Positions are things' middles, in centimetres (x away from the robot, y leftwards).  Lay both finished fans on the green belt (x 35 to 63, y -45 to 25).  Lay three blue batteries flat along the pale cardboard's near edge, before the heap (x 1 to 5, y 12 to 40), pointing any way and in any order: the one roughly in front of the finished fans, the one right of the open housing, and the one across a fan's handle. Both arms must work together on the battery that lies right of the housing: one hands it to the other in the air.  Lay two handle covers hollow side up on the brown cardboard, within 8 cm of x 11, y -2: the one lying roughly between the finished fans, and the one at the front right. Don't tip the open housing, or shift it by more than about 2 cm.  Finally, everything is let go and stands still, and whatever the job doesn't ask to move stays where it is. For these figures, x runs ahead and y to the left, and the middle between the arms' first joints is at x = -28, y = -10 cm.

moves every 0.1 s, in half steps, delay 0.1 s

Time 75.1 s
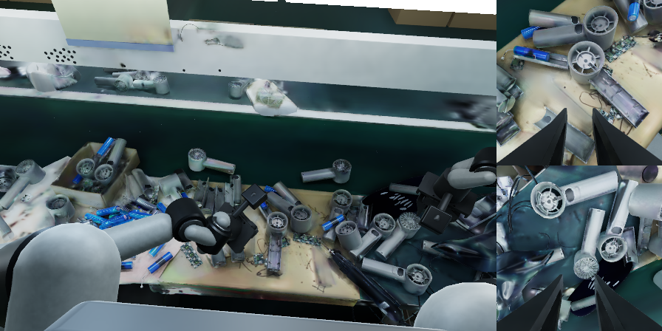C547 R607650351500600501422500563033e603564275 L511668355551575542563500423026e418612295

L555494512500504503500e552550513
L562496513e565558513
L580494517500504500500
L562494508
L555494512e560536509
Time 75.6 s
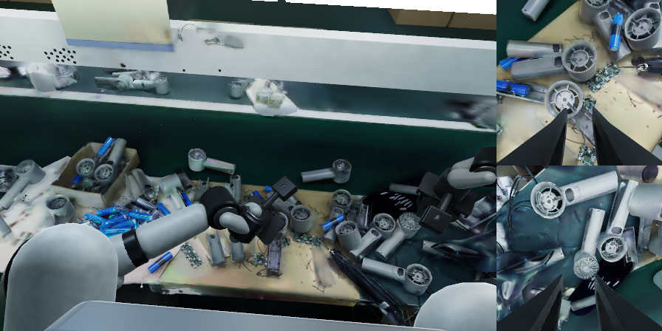C547 R607650351500600501422500563033e603564275 L527667358553575540561499421026e432623300

L561494518502504504500e573540507
L578494516
L560492509
L558492512500504500500
L560494519e572516508
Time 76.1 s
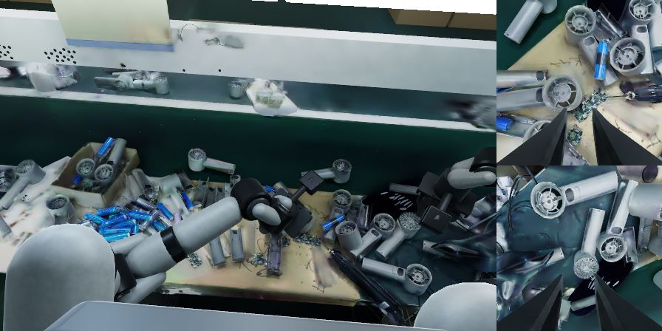C547 R607650351500600501422500563033e603564275 L541666362553576538559499420026e447628304

L567492517500506503500e578520503
L563488506
L547492506
L533496510
L526498509e538506498
